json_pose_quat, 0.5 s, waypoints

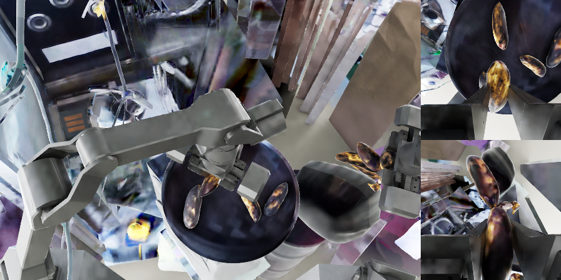R 228 -336 145, 28 14 -95, -94 22 -24, 26. L 207 -20 97, 4 6 -100, -42 -91 -8, 22. Camera -81 -28 810, 46 3 -89, 6 -100 0
{"right": {"position": [0.228, -0.336, 0.145], "rotation": [0.153, -0.623, 0.766, -0.034], "gripper": 0.026}, "left": {"position": [0.207, -0.020, 0.097], "rotation": [0.036, -0.976, 0.214, -0.012], "gripper": 0.022}}

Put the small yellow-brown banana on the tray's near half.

{"right": {"position": [0.228, -0.336, 0.146], "gripper": 0.024}, "left": {"position": [0.169, -0.023, 0.122], "rotation": [0.036, -0.992, 0.117, -0.013], "gripper": 0.021}}
